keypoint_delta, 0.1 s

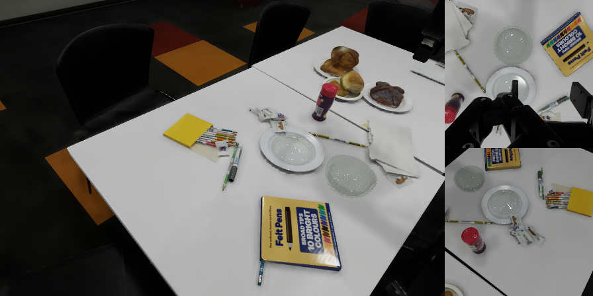R 364 204 462, -6 100 -6, -72 -9 -69, 60. Camera 591, 6 70 71, 100 -8 0

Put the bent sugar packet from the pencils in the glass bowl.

R468526512506500500491499502
